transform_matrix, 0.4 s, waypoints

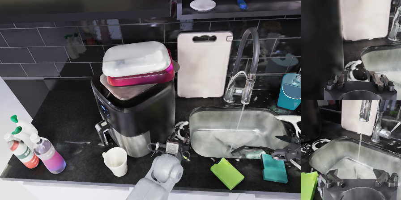R 430 -329 122, 80 23 -56, 27 -96 0, 89. L 610 -28 66, 76 -45 -47, -51 -86 1, 46. Camera 72 189 899, 68 -12 -72, -26 -96 -8
right matrix: 0.537 0.272 0.799 0.430 0.150 -0.962 0.227 -0.329 0.830 -0.002 -0.557 0.122; gripper: 0.089
left matrix: 0.405 -0.506 0.762 0.610 -0.230 -0.863 -0.450 -0.028 0.885 0.007 -0.466 0.066; gripper: 0.046

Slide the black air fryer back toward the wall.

left matrix: 0.398 -0.521 0.755 0.620 -0.245 -0.853 -0.460 -0.034 0.884 -0.002 -0.468 0.063; gripper: 0.045
